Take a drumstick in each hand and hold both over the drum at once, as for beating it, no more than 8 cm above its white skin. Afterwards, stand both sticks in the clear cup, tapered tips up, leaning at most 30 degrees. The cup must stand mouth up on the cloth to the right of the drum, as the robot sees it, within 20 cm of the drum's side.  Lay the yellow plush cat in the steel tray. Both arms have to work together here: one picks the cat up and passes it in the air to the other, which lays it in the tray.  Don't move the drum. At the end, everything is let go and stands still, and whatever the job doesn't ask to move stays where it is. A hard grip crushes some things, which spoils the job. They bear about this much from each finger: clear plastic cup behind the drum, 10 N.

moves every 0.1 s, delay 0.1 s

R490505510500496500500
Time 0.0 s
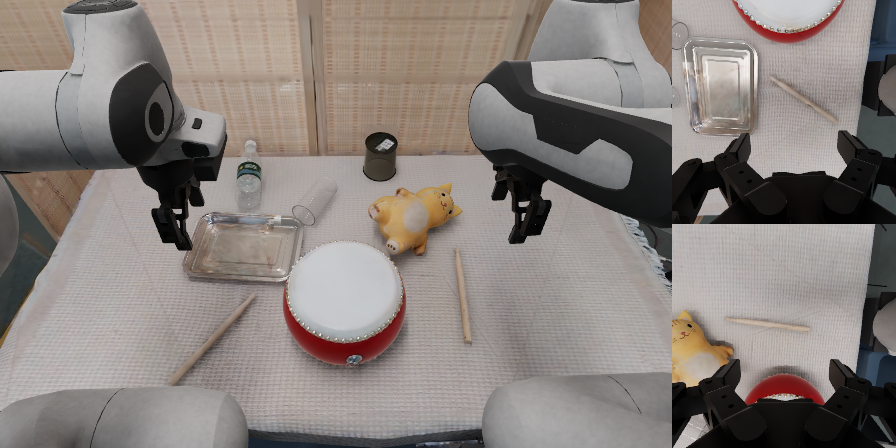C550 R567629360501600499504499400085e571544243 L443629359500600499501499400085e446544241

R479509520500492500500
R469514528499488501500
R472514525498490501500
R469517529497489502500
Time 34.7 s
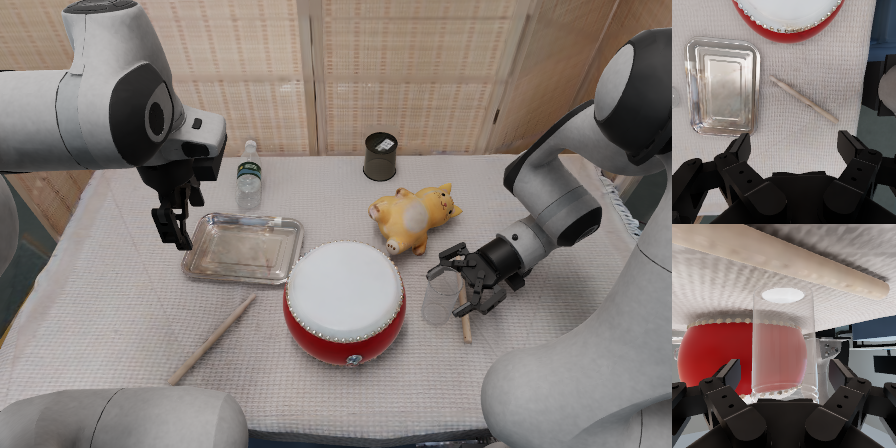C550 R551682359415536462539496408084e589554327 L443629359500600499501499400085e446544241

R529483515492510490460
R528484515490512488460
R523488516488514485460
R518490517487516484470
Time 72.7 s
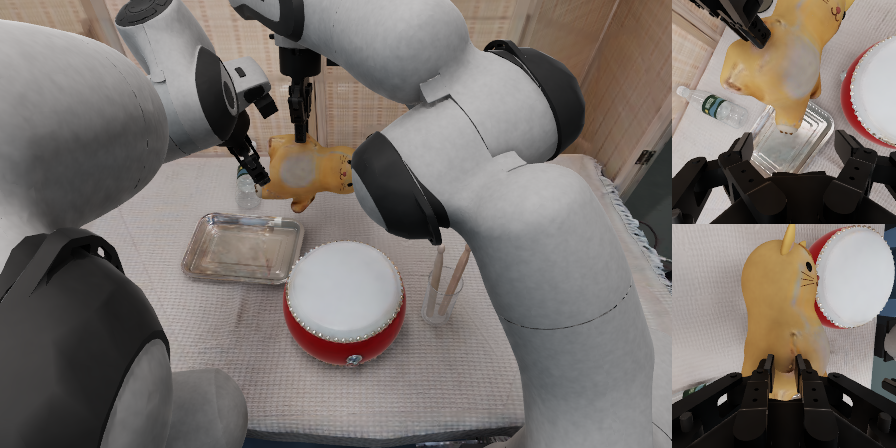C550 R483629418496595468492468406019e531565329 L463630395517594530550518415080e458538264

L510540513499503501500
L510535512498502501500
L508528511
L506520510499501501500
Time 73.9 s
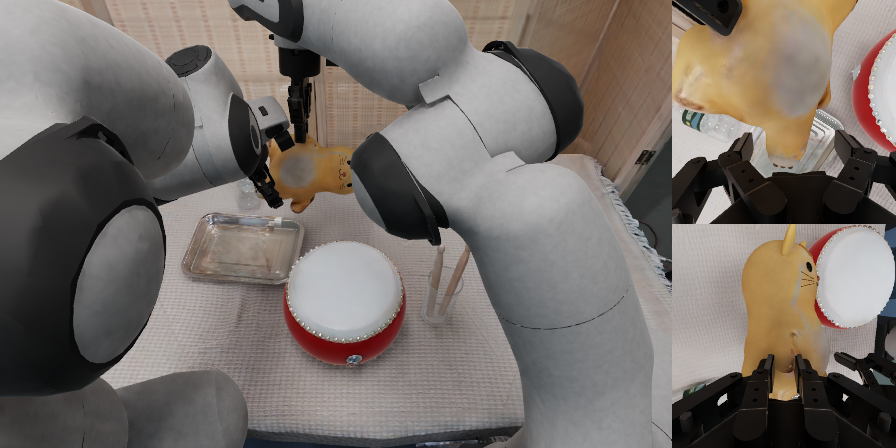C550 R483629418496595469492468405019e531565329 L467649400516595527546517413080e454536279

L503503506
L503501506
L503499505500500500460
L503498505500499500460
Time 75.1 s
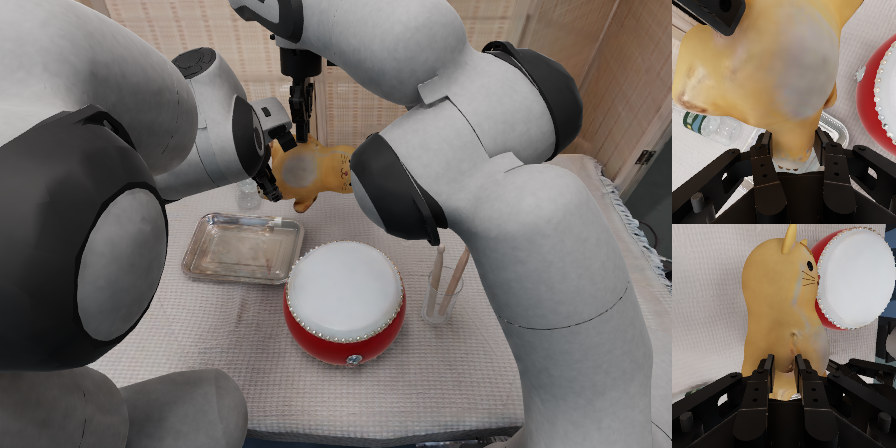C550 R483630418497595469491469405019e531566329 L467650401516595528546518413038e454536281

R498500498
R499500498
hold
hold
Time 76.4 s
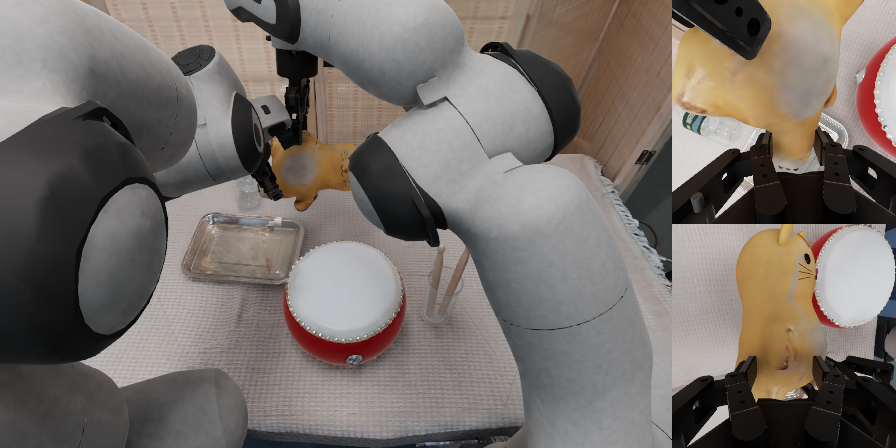C550 R482630418497595469492468405054e530566329 L468649402516595527546517413038e454536282

R505499502 L499501498
R504500501 L499501498
R502500500 L499501498
L499501498
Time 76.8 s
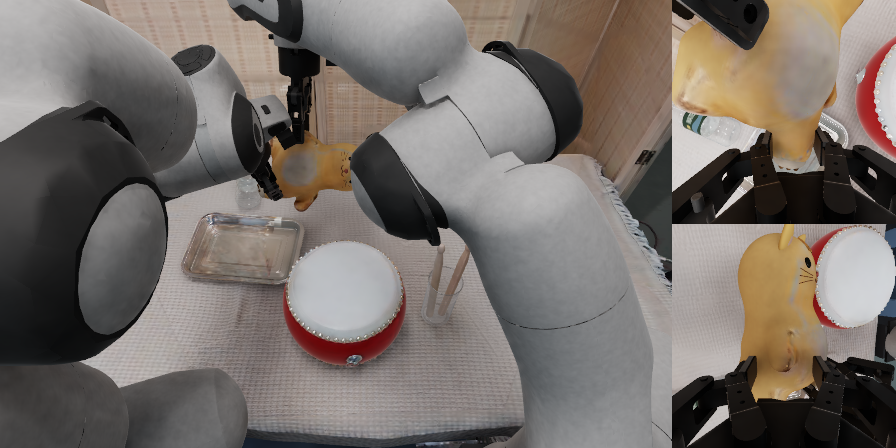C550 R483629418496595469492469405054e531566329 L468649402516595527546517413038e454536282

L499501498
L499501498
R502486504
R504472508
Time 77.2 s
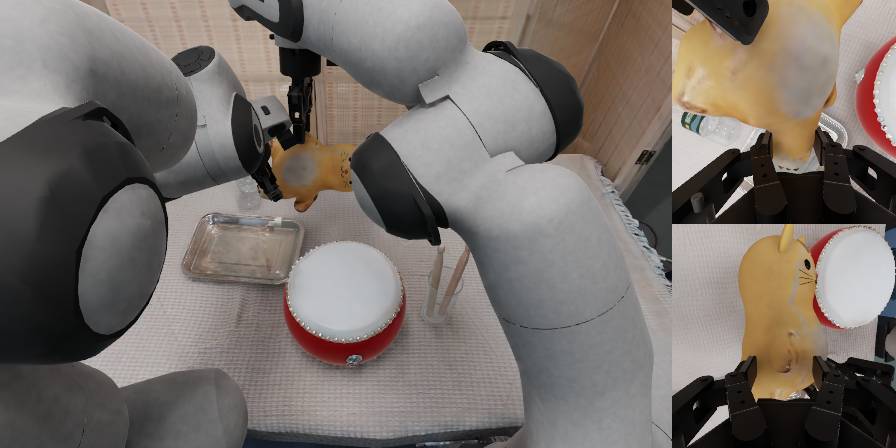C550 R483629418496595469491469405054e531565329 L468650401516595527547517413038e454536282

R505464511
R511468510 L485501497499500501490
R515479508 L471504495497499501490
R518490505 L457506493496499501490
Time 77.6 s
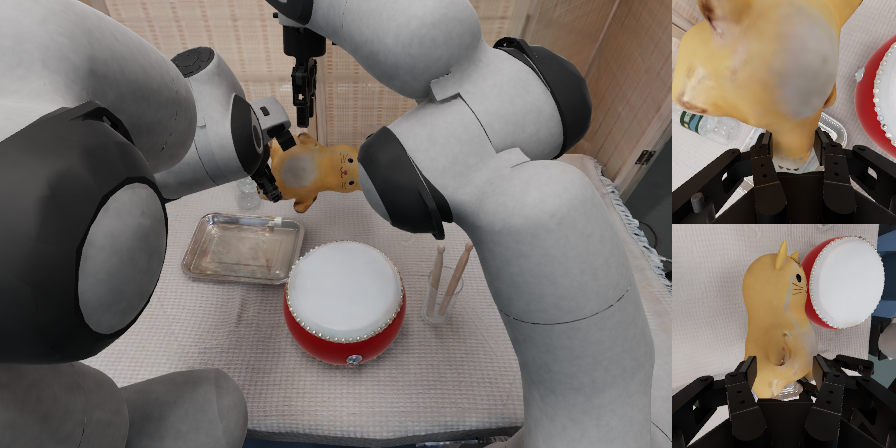C550 R486619420495595469491469405054e533565330 L466650401516595527547516413038e453536282

R515496502 L461506493496500501490
R519497498 L459506492495500501490
R523497496 L458506492494500501490
R528497493 L455507491493500501490
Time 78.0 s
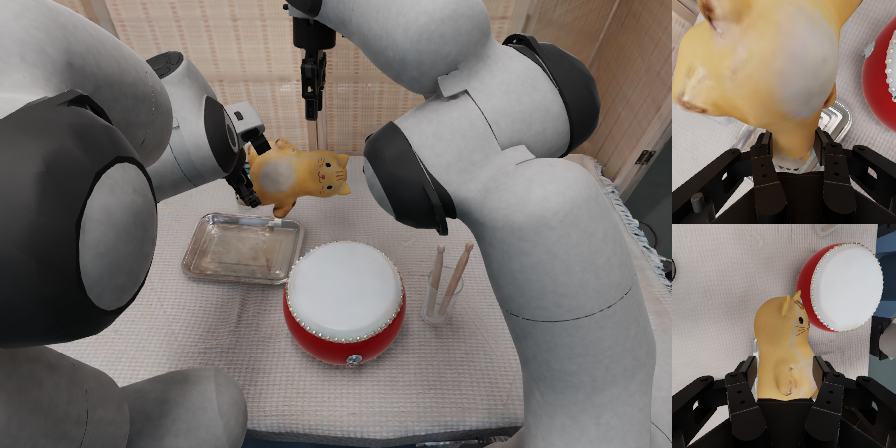C550 R491618421495595469490469406054e535564330 L454652399516596523549513414038e451536282

R525498494 L462506493494501501490
R527498494500497498500 L460508494494501502490
R529499494501497498500 L459511494493501502490
R531499495502497498500 L455514494493501502490
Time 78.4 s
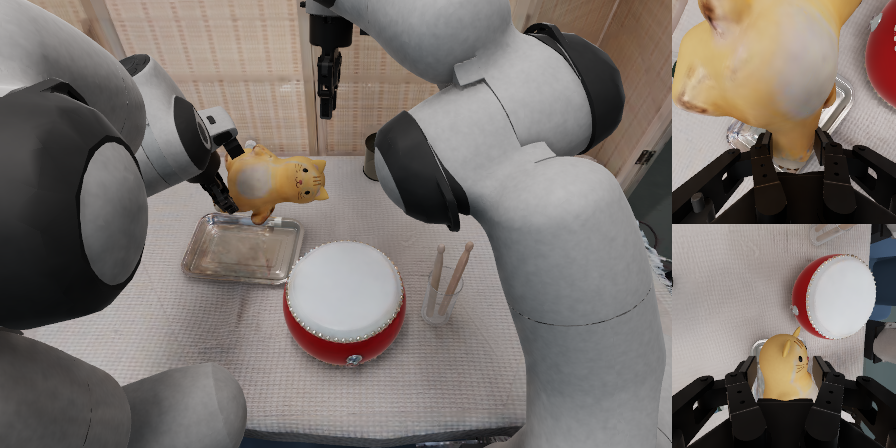C550 R498617420494594467490467406054e538561328 L443654396516597519551509414038e450536283

R534499494502497498500 L454520495493501501490
R536498493502497498500 L454526497493501501490
R532499493501497498500 L462525499493501501490
R522500494501497498500 L468532501494501501490
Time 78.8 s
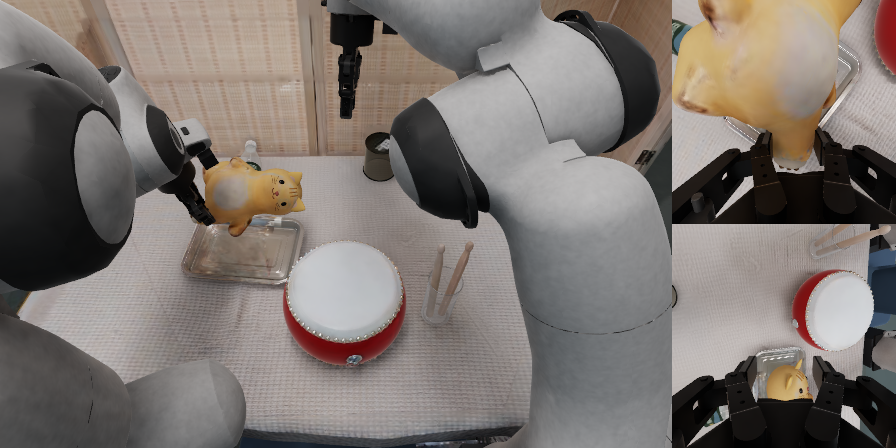C550 R508616419494594468490467406054e541557325 L430660392515598514552504415038e446536287

R512501497502497498500 L472536503495502501490
R506502499502497498500 L476535504496502501490
R503502501502497497500 L480541505497502501490
R503501501502497497500 L484544506498502501490
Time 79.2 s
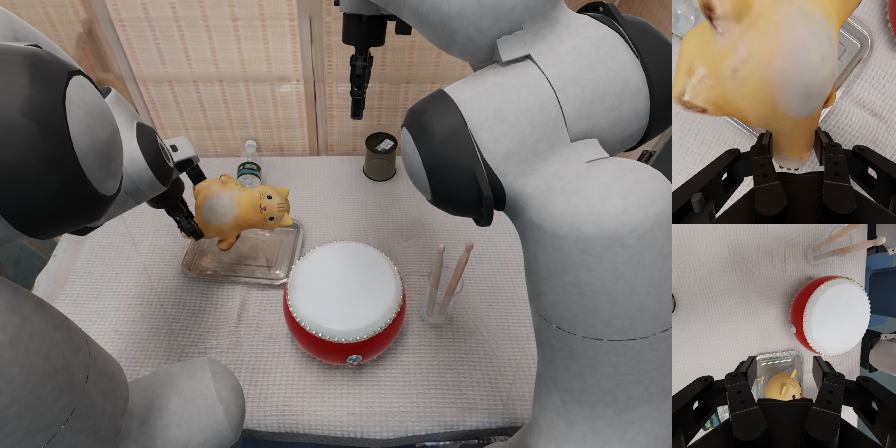C550 R510616417493594467490467406054e542555323 L425670391516598511553501415038e442538295

R504501502502497497500 L486547506498502501490
R503500502502497498500 L489545506498502501490
R502500501 L491540506499502501490
R502500501 L493526508
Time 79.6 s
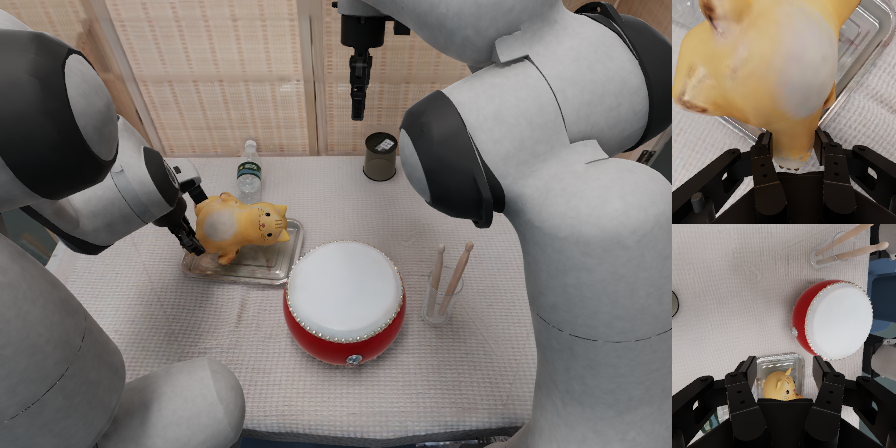C550 R510617418496595469492469405054e542555323 L423683390516598509553500415038e437541304

L494514508
L495504509
L495500508
L495499507500503501537
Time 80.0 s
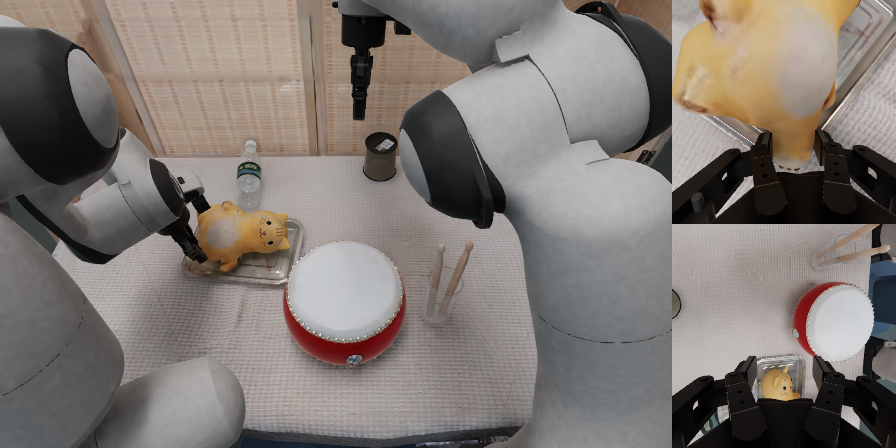C550 R511616418496595469492469405054e542554323 L423687391516598509553499415038e435543308

L495499506500503501537
L495500505500502501537
L496502502499501500529
L498503500499501500517
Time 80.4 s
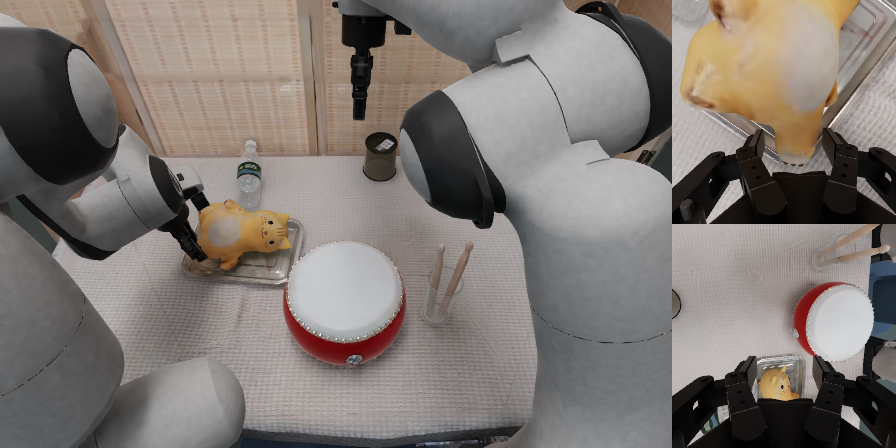C550 R511616418496595469492469405054e542554323 L422686393515598510552501414070e435543308

L499504498499501500505
L500503498
hold
hold
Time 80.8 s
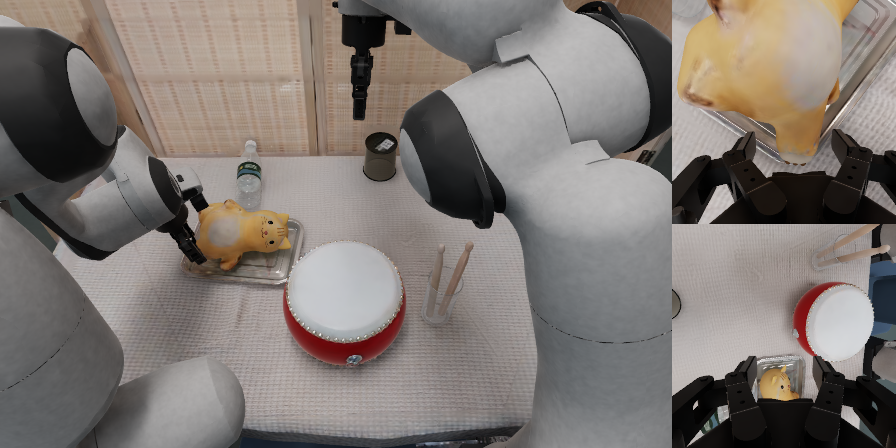C550 R511616418496595469492469405054e542554323 L421687392515599509551500414075e434543309

hold
L501498500
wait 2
L498484498
L496469497
L494456496
L493456495
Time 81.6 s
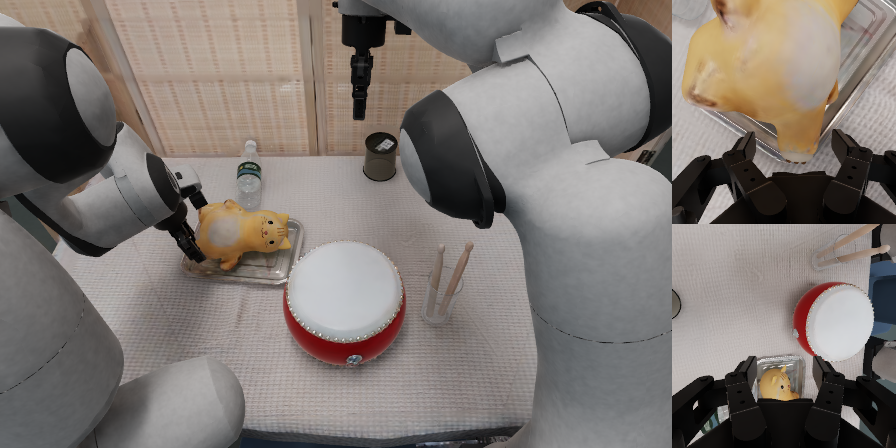C550 R511616418496595469492469405054e542554323 L421683393516598508550499414075e435542307

L494457493
L496463491
L497469491
L498474491
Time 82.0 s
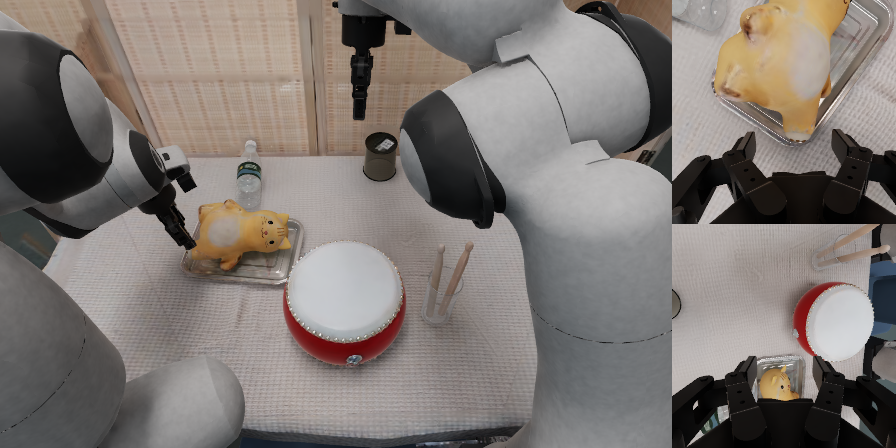C550 R511616418496595469492469405054e542554323 L419672392515598509550500413075e438539299

L498479492
L498482492
L499484493
L499485493
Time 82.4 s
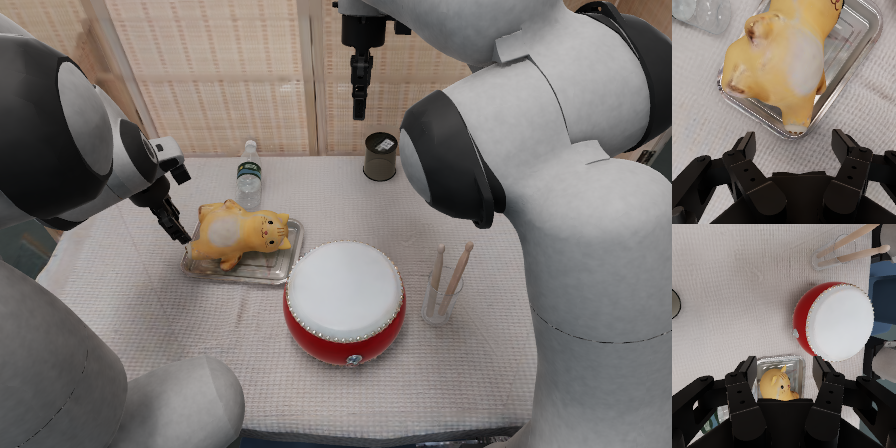C550 R511616418496595469492469405054e542554323 L418668392515598509550500413075e440538296

L499485494
L499484494
L499486495
L500489495
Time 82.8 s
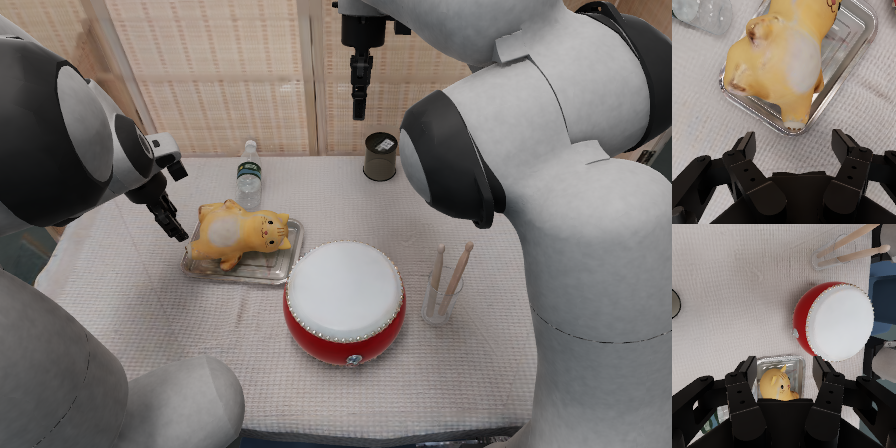C550 R511616418496595469492469405054e542554323 L418665391515598509550500413075e441538294

L501492495
L501494495
L501495495
L501495496
L501495496
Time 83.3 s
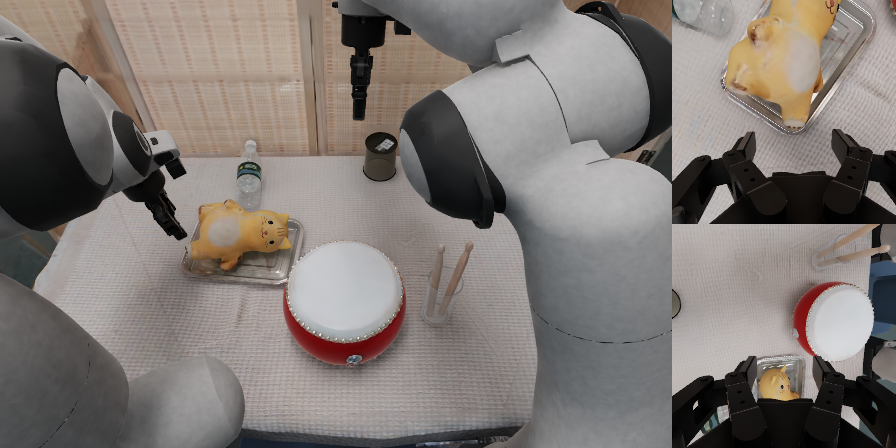C550 R511616418496595469492469405054e542554323 L418664391515598509550500413075e441537293

L501496496
L501498496
L501500496
L501501497
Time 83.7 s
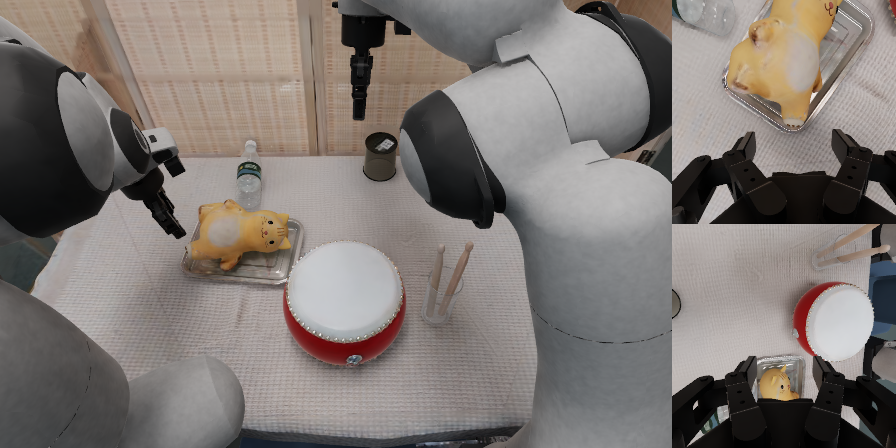C550 R511616418496595469492469405054e542554323 L418663390515598509551500414075e442537291

L501502499
hold
L501501502
L500501502
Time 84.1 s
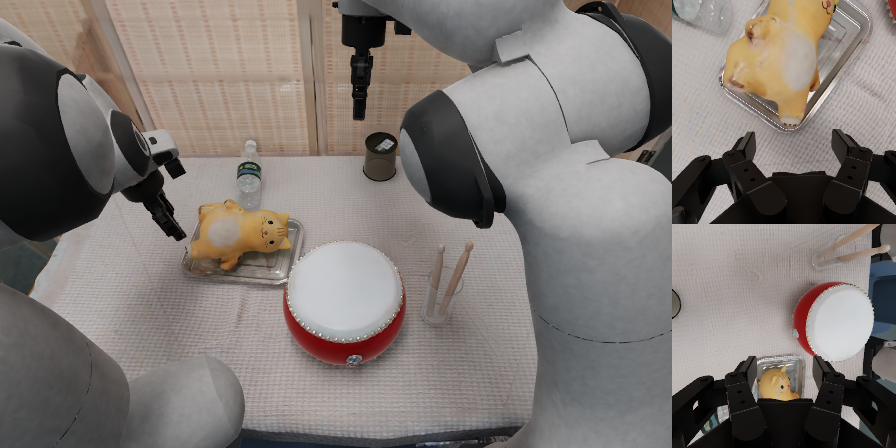C550 R511617418496595469492469405054e542554323 L418663390515599509551500414075e442537291

L500501502
L500501502
L500501502
L500501502
L500501502
L500501502
L501501502
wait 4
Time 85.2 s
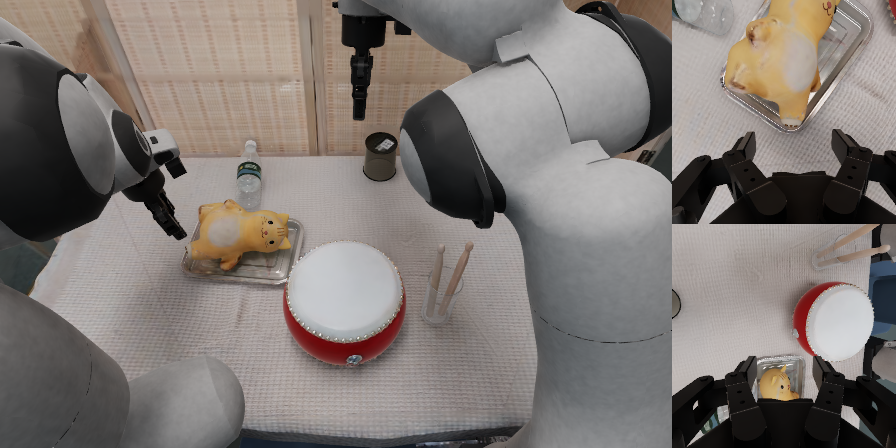C550 R511617418496595469492469405054e542554323 L418663390514599509551500414075e442537291

hold
hold
hold
hold
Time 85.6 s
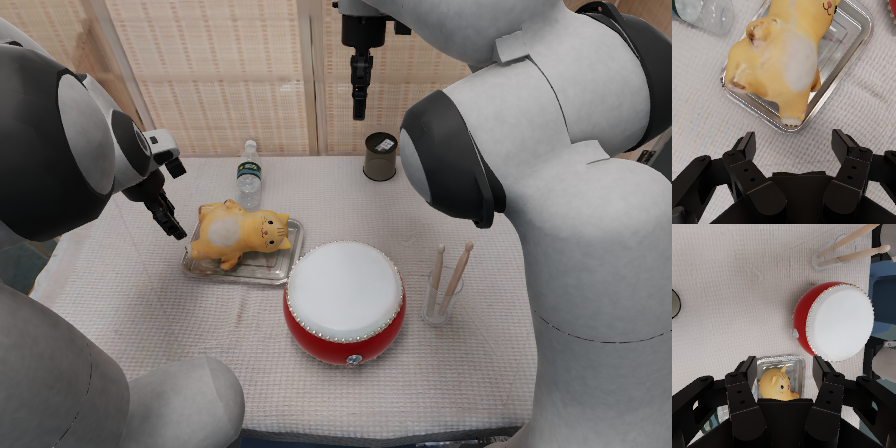C550 R511617418496595469492469405054e542554323 L418663390514599509551500414075e442537291

hold
hold
hold
hold
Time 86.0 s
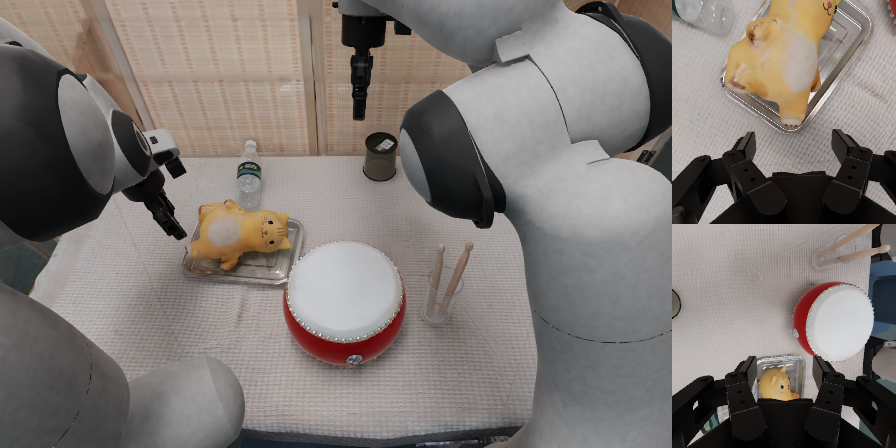C550 R511617418496595469492469405054e542554323 L418663390514599509551500414075e442537291

done
